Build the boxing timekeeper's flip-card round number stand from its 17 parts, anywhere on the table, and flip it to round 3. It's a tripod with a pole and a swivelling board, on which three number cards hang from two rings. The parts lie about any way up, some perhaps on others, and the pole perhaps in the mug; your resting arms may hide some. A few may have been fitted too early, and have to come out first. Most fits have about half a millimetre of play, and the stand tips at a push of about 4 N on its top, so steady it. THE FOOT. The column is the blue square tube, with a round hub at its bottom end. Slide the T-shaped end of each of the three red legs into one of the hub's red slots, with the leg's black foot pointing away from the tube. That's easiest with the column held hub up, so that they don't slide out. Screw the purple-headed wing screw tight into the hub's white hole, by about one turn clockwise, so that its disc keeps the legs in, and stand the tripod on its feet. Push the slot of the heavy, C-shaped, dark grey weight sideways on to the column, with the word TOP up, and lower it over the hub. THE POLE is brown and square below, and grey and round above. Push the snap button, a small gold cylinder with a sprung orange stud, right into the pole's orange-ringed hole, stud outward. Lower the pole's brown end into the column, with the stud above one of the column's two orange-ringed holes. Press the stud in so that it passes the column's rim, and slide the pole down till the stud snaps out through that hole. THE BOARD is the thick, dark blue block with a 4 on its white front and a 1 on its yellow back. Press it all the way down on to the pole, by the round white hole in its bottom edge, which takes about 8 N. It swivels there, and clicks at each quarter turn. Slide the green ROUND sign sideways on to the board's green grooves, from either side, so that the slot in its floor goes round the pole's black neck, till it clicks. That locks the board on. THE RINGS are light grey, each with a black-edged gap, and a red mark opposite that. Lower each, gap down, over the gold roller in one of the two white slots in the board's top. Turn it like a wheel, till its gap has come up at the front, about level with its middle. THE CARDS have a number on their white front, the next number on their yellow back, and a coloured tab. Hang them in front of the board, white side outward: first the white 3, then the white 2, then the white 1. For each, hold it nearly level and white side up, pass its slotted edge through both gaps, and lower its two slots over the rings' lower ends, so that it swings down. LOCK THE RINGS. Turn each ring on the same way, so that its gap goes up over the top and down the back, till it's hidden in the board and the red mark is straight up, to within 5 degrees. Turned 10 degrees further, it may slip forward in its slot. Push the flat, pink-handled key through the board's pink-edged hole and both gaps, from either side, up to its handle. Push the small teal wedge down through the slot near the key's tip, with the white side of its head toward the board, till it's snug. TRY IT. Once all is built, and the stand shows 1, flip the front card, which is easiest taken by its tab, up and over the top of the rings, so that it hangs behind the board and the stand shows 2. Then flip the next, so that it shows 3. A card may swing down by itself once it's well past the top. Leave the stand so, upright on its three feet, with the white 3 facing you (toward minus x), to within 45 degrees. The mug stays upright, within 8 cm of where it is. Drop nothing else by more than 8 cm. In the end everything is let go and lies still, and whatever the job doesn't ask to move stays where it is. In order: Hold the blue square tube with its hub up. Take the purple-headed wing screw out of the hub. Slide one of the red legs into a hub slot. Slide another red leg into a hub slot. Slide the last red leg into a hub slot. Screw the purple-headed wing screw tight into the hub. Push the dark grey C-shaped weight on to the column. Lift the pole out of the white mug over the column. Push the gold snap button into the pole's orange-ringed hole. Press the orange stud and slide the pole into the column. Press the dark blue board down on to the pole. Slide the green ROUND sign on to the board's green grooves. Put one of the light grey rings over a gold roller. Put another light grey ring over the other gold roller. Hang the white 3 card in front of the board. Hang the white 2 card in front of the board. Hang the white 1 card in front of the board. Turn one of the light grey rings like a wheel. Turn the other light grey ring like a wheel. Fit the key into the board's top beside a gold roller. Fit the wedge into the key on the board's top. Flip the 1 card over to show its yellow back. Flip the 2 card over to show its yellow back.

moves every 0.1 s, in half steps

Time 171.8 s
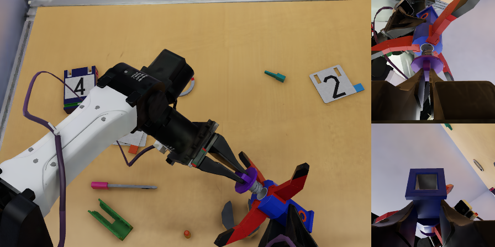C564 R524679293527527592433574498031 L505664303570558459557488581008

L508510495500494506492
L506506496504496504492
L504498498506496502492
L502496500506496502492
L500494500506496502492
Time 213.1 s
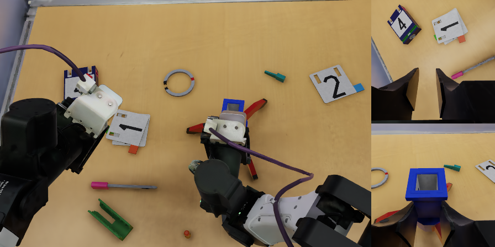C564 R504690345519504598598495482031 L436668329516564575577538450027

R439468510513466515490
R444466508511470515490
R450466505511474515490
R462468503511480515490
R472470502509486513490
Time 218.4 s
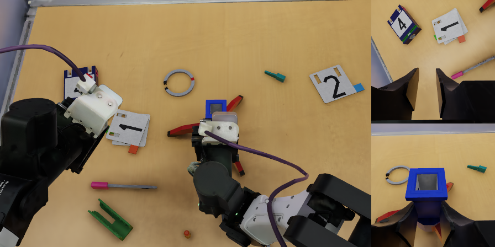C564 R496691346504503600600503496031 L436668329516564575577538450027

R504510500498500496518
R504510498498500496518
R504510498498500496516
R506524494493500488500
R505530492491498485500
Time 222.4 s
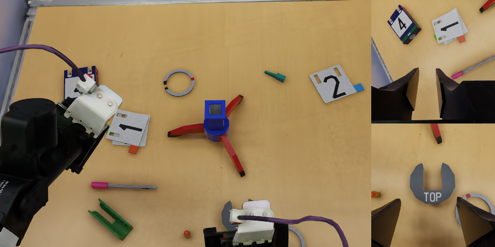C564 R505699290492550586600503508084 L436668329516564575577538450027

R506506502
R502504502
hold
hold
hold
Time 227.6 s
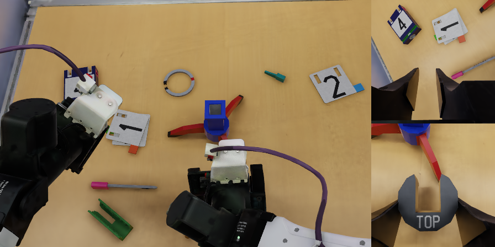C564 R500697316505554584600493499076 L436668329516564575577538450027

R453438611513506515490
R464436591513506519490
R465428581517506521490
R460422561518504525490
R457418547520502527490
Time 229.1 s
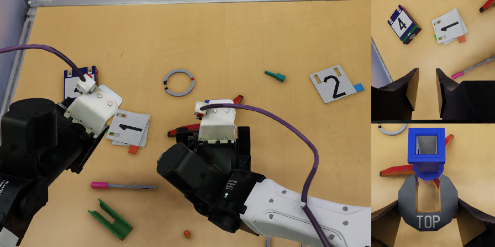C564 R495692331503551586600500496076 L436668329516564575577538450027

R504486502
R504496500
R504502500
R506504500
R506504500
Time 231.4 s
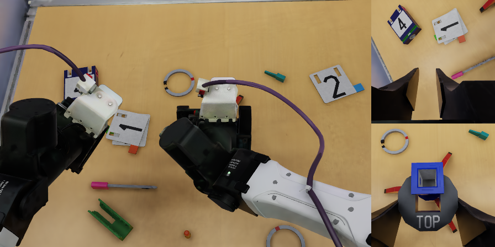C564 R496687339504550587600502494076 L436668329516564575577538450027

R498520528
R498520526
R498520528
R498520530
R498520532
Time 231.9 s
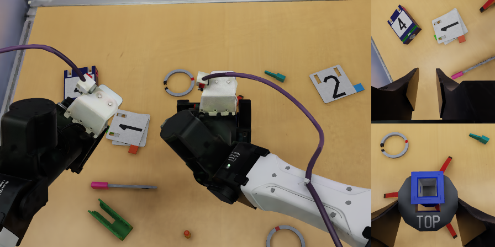C564 R496687342504550587600501495076 L436668329516564575577538450027

R498520530
R498520524
R497520518
R497522514
R497522514
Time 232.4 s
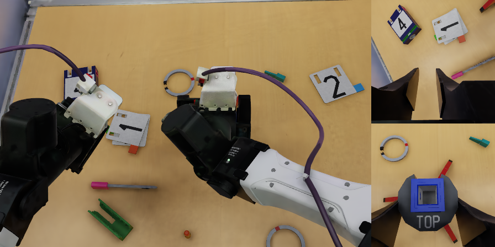C564 R496687344504550587600501495076 L436668329516564575577538450027

R497520512
R498518504
R498512500
R498506500
hold
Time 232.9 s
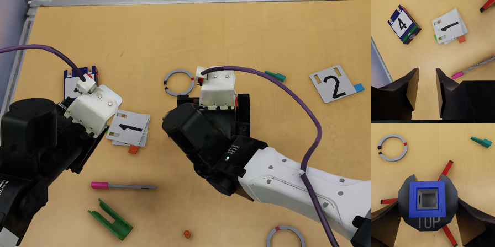C564 R496689345504550586600500495076 L436668329516564575577538450027

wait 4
R498510500
R498518500498500502490
R500516500
R500518500
R500520500498500502490
R500522498
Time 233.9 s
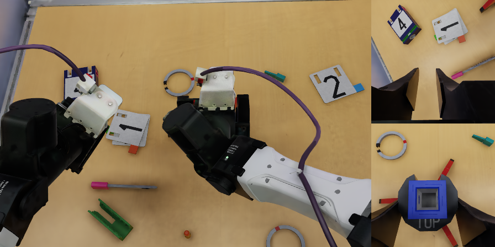C564 R496691345504551586600499496076 L436668329516564575577538450027

R500526498496500502490
R500528498
R500524498
R502518498
R500514498
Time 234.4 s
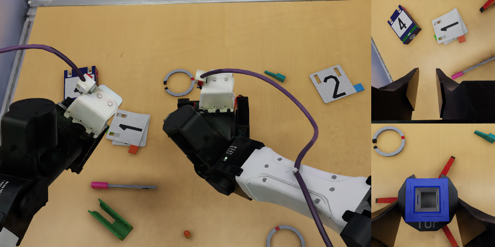C564 R496694345504553585600499496076 L436668329516564575577538450027

R500510498
R502510498
R502510498
R502508498
R500504498
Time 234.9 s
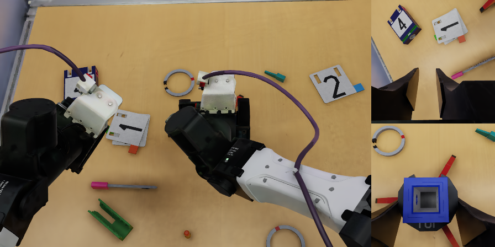C564 R496695345503553585600500496076 L436668329516564575577538450027

hold
hold
hold
R502502498498500500514
R500502498498498500509
R500502498498498500508
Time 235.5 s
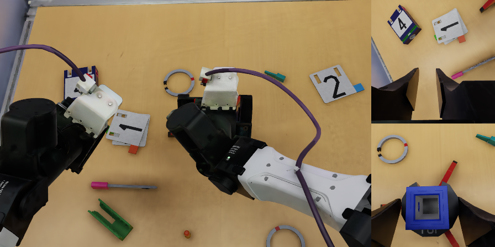C564 R495692348503549587600505494083 L436668329516564575577538450027

R505514484491496493500
R504522474487494487500
R506524474487494487500
R508524475487496487500
R509514455487496487500
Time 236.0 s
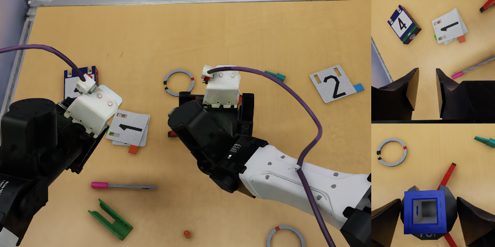C564 R496693348503550587600504494084 L436668329516564575577538450027

R508502435487498487500
R507486421489498491500
R514476417491500493500
R545474427489504493460
R574478439487508491460
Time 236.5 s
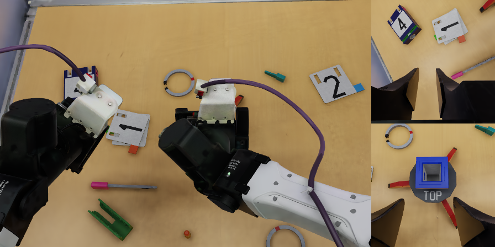C564 R495686336501553585600504497060 L436668329516564575577538450027

R589490452487510489468
R600498467487510487500
R609506483485510489500
R612512492485510489500
R610514499483508489500
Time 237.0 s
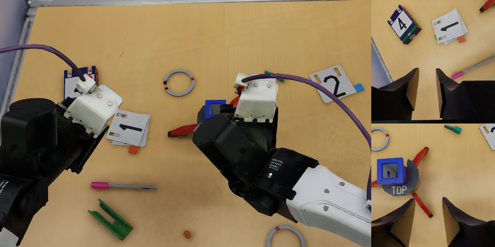C564 R512679333507555583599503489042 L436668329516564575577538450027

R602516499483504491500
R598520499481500491500
R570528495483496489500
R568528497483496491500
R570528499483496491500
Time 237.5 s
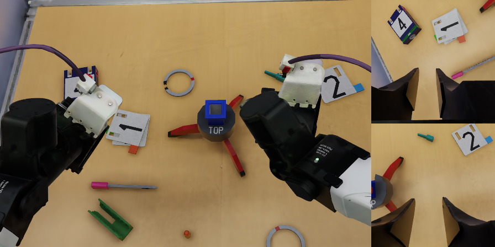C564 R527677336512557581599503484042 L436668329516564575577538450027

R586528502481498493500
R570524501485498493500
R568522501486496495500
R564526500486494495500
R578528505486496495500
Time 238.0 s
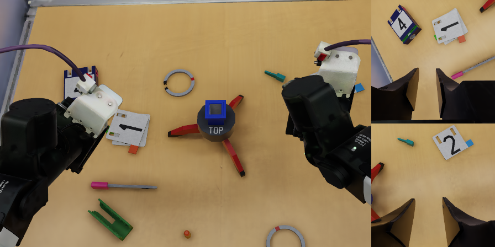C564 R542676339515560579598501480042 L436668329516564575577538450027

R567524506488498497500
R563522508490496497500
R561520508490494499500
R573520513490496499500
R561520510492498499500
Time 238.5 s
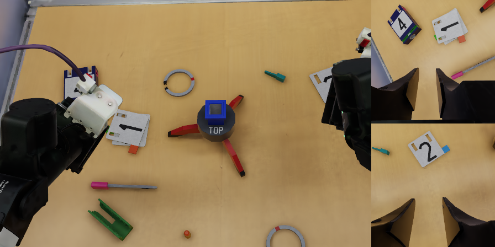C564 R558676342520562576597500475042 L436668329516564575577538450027

R559518512492496501500
R557516512492494501500
R571514517492496503500
R559512516
R555508518498496502500
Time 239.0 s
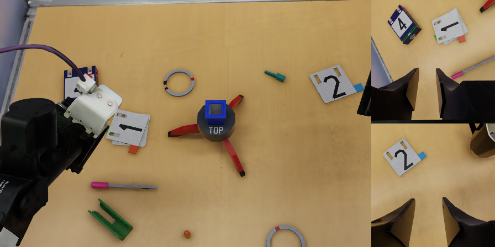C564 R573676344524564573595499470042 L436668329516564575577538450027

R554504524498494502500
R568500529500496502500
R560502528
R558502530500496502500
R556508532498494502500
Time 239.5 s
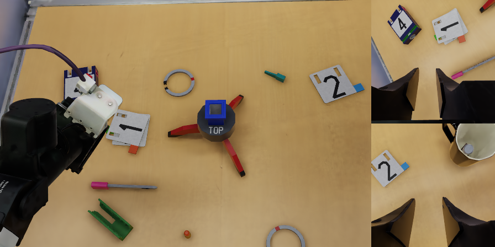C564 R586675346526564572594500466042 L436668329516564575577538450027

R566506534496496502500
R558508530
R548508525498496502500
R538510522498496502500
R538510522
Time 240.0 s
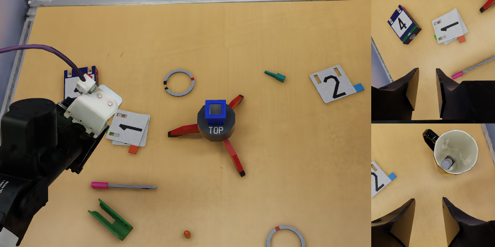C564 R598673348528564571593500463042 L436668329516564575577538450027

R538510522498498502500
R531512518
R521512517
R517514517498496502500
R517514517
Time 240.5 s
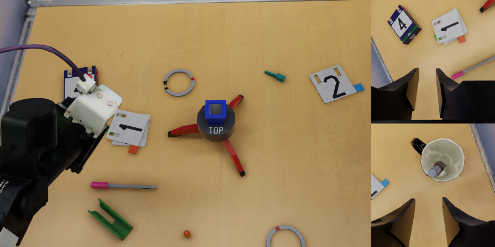C564 R603672349530564571592500461042 L436668329516564575577538450027

R517514515498498502500
R519514515
R517512515
R511514515
R505516516
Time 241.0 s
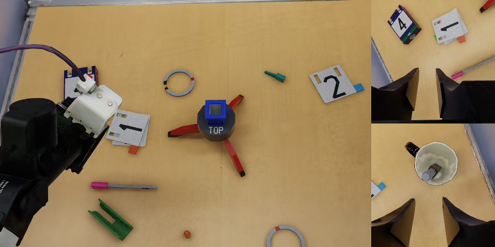C564 R606672350532563571591500459042 L436668329516564575577538450027

R501516514498494502500
R501518514
R501516514
R501516514
R501514512
R501506510
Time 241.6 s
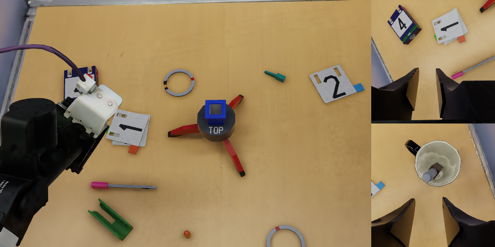C564 R606675351529565570592500461042 L436668329516564575577538450028

R500498506
R500494504
R500496502
hold
hold
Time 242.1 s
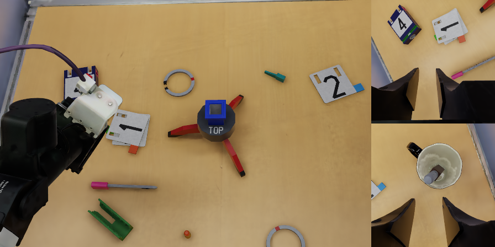C564 R606674352529564571592501462042 L436668329516564575577538450028

hold
R488508495484472499489
R475518492472442498489
R474516498466412498492
R470522496462392501500
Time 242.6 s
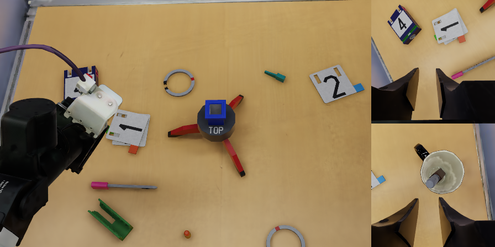C564 R607672354515568572599496484032 L436668329516564575577538450028

R472518502470384504500
R472510508482382507500
R477518510495396510500
R483524513505412512500
R480546499499442514500
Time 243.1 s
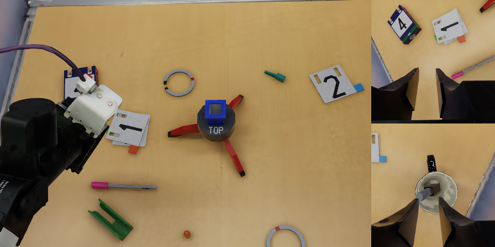C564 R611672362477570567592494538032 L436668329516564575577538450028

R479558489495470512500
R475546484491484513500
R473532482493490511500
R475524484493492511500
R477524484493494511500
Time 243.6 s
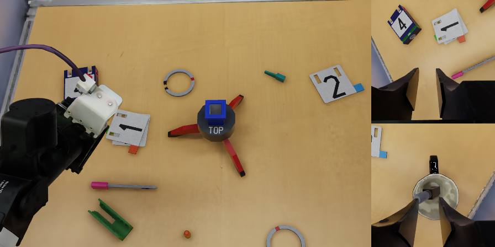C564 R611675362471570565589494546032 L436668329516564575577538450028

R477524484491496511500
R477524484491496511500
R479522483493496511500
R483518485493496509500
R487512489494498506500
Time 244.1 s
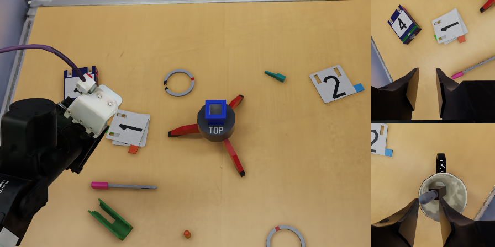C564 R609678360467570563588499547032 L436668329516564575577538450028

R494504494
R496502498
hold
hold
hold
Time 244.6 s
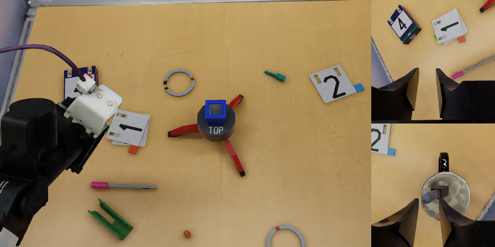C564 R608678360466570562588500548032 L436668329516564575577538450028

hold
R498510504500500498500
R495518508502500498500
R494526506
R498526506502500498500
R511512513
R521500519506502496500
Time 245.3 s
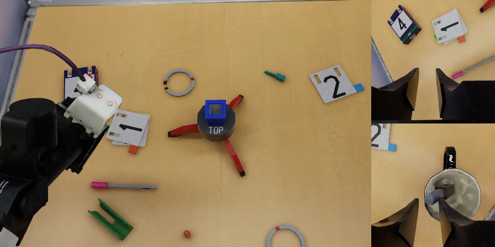C564 R607684358465572560588503548032 L436668329516564575577538450028

R525496518506502496500
R526490522506502496500
R528482524508500495500
R528480522508500495500
R527482518508500495500
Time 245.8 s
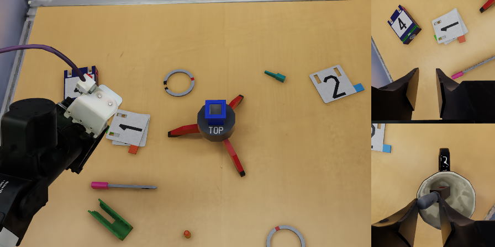C564 R609685361465572560588503548032 L436668329516564575577538450028

R527486516506500496500
R529486516506500494500
R527486516508502493500
R525486512508502493500
R521486511508502493500
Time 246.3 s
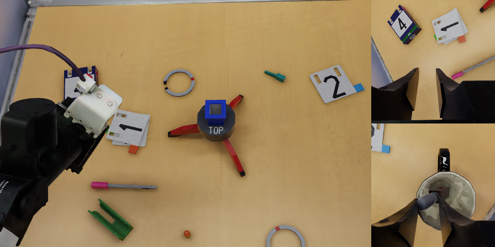C564 R610685361464571560588504548032 L436668329516564575577538450028

R521486511508502493500
R521486511506502494500
R521486511506502494500
R517486511506500494500
R511492507504500494500
R504496506
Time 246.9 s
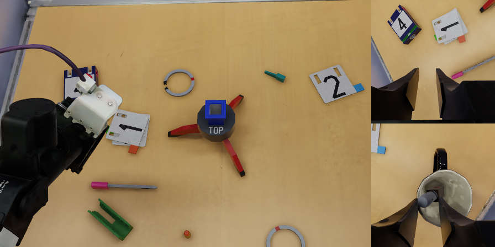C564 R613683362465571562588502548032 L436668329516564575577538450028

R502500504
hold
hold
hold
hold
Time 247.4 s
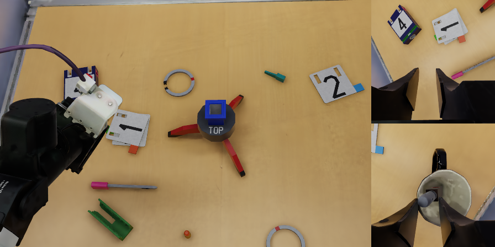C564 R613683363466571562588500548032 L436668329516564575577538450028

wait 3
R490502497
R480502495
R475502492
R471502486
R469498480
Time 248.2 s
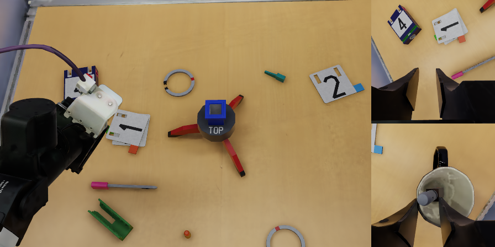C564 R612686363466572561588500548032 L436668329516564575577538450028

R473486480
R477472482
R479462485
R487460489506502502500
R493464490
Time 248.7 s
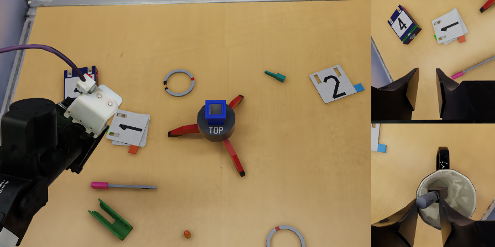C564 R610686362467572561588500548032 L436668329516564575577539450028

R499468490
R501470492
R504470498
R504468498
R502472496
R499482490
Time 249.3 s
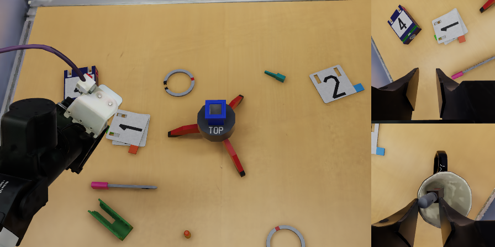C564 R611683363468571562588498548032 L436668329516564575577539450028

R495490488
R495490488
R495490488
R495490488
R493488492
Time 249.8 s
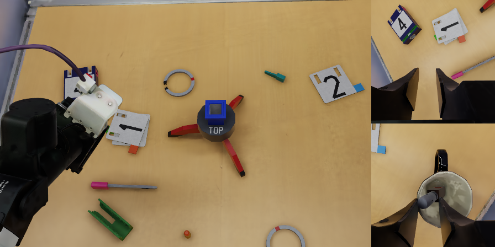C564 R611684362467572561588500547032 L436668329516564575577539450028

R494488496
R494488498
R496488500
R498488500
R498488500
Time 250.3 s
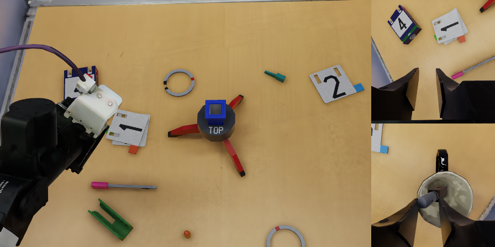C564 R611683361466571561588501548032 L436668329516564575577539450028

R498490500
R500492500
hold
hold
R500506500
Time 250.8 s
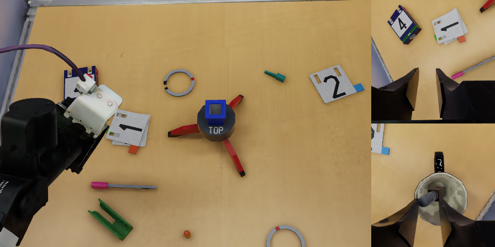C564 R611681361466570562588500548032 L436668329516564575577539450028

R500506500
R500506500
R500506500
R500506500
R500506500
R500506500
R500506500
R504506506
R509506509502498502500
R511506511
R515508513504500504500
R517512513506500504500
R517516515506500504500
R513518511504498504500
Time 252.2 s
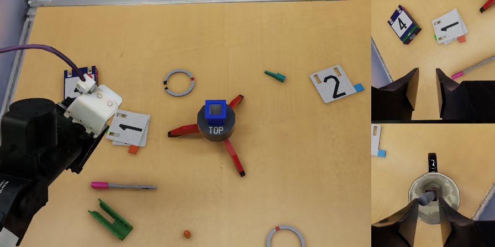C564 R613680362467567566588498547032 L436668329516564575577539450028

R505522508
R500526504
R498528504496498504500
R498528504496498504500
R498528502496498504500
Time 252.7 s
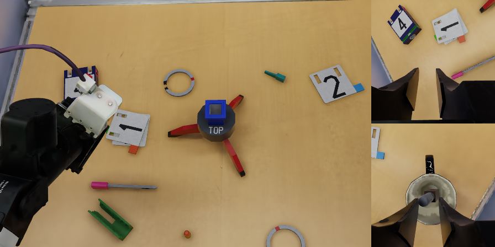C564 R614680363466566567588498547032 L436668329516564575577539450028

R498528500494498504500
R498520500
R500510498
hold
R498494498
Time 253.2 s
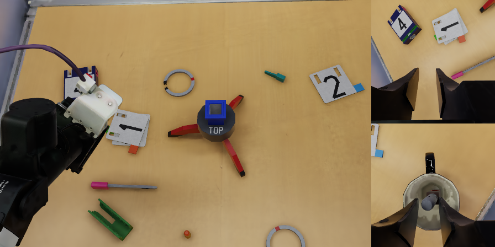C564 R614684363464567565588501548032 L436668329516564575578539450028

R500494498
R500494498
R500494498
R500494498
R500494500
R500494500
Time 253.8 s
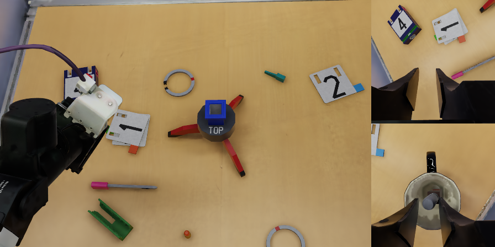C564 R613684363464567564588501548032 L436668329516564575577539450028

R500492502
R500492502
R500492502
R503490514516500503500
R506490524528498506500
R506490526530498506500
R503494514522500506500
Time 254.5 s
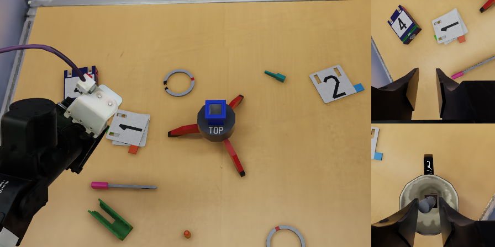C564 R614685364461562569587501549032 L436668329516564575577539450028

R501488508518502503500
R496492502512502503500
R496498494508502503500
R497496492506502504500
R498494494506502504500
